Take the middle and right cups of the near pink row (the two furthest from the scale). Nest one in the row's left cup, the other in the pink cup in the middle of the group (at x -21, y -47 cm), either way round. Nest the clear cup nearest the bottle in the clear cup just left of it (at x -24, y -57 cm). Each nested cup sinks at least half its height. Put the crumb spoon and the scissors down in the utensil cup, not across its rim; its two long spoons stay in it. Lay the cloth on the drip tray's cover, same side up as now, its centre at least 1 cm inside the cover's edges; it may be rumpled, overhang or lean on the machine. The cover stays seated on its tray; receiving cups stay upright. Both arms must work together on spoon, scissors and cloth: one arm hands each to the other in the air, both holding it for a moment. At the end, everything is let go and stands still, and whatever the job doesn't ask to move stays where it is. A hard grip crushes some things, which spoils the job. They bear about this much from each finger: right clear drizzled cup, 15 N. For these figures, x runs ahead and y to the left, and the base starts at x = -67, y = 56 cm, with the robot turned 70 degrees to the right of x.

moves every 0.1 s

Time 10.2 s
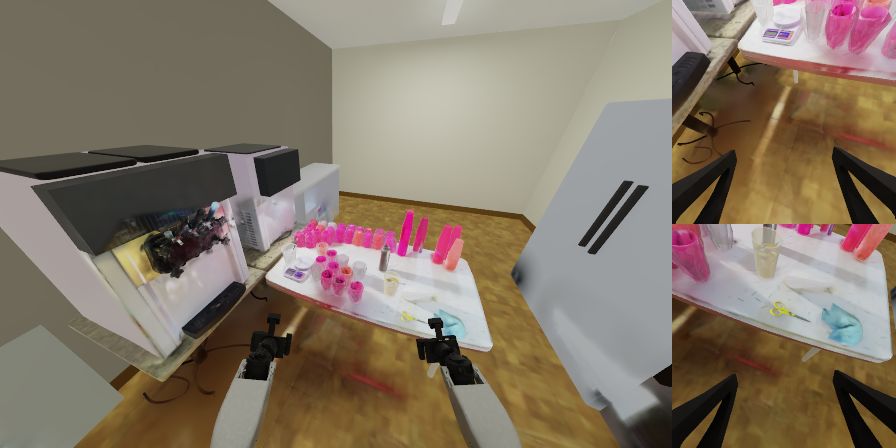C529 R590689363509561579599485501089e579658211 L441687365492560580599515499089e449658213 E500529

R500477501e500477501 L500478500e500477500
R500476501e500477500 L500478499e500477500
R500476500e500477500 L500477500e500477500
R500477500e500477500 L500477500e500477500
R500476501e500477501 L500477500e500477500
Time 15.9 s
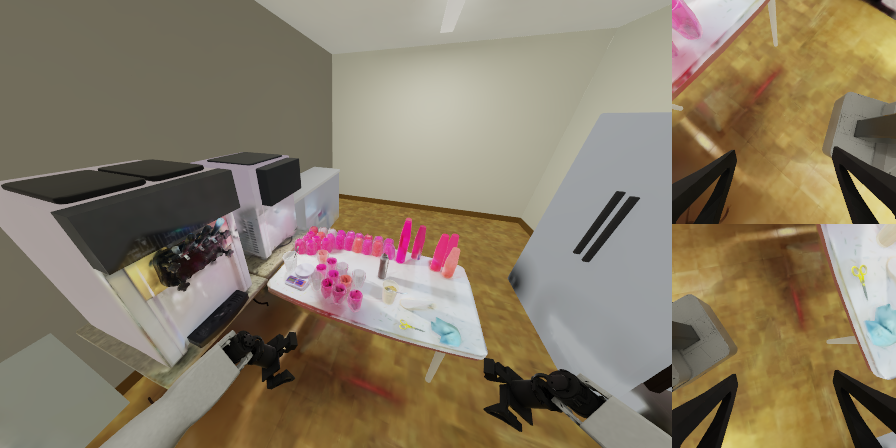C530 R616685319462588529551494586089e655615199 L463686339555581519532501405089e393631228 E500529

R524492460488478495500e534448506
R517494475492487496500e521466505 L498501499
R510497491497495498500 L498500499
R501500499 L498500500
R499501498
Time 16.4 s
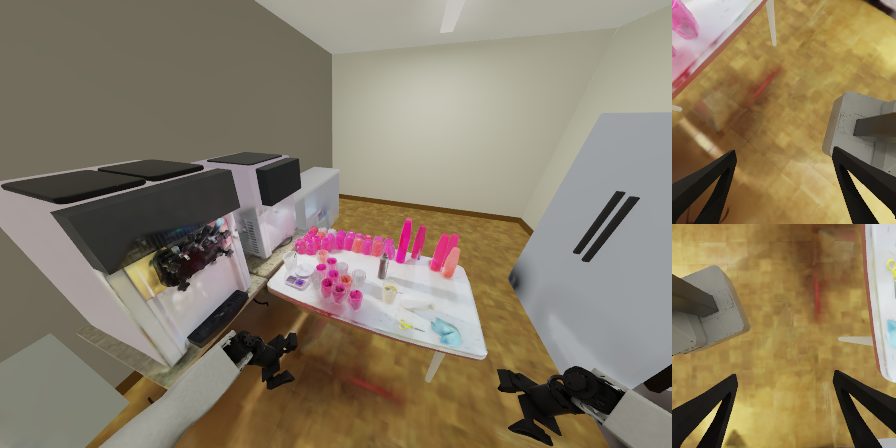C530 R621683311462591515537500593089e663603200 L463687339555582519532501405089e393631228 E500531

hold
hold
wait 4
E500645
E500645
E500604
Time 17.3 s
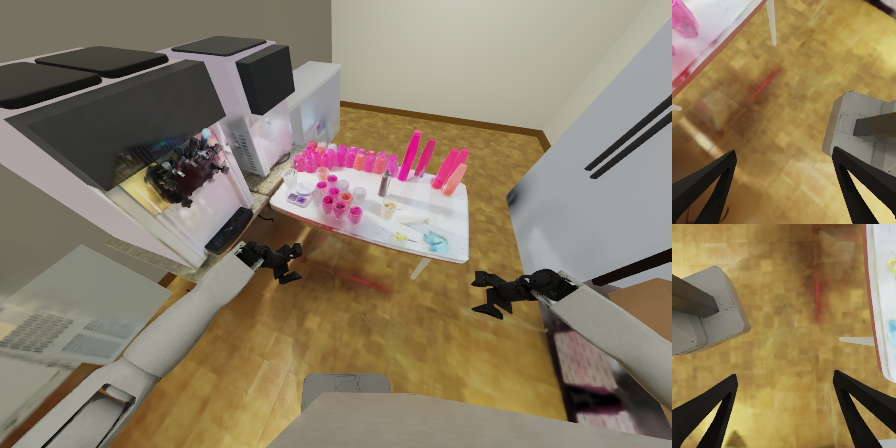C552 R617673304462591516538500592089e657594193 L460677334555582518530500405089e388621225 E500553

E500529
hold
hold
B505501499
B510501498
B515502497
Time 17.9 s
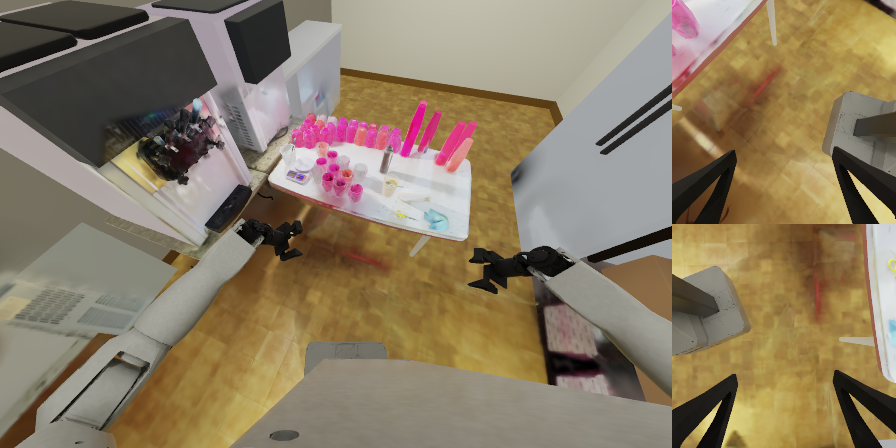C557 R621676314462591516539500592089e661596203 L464680345555582518530500405089e392624236 E500558

B518503497
B519504497
B520504497
B520504496
B520504496
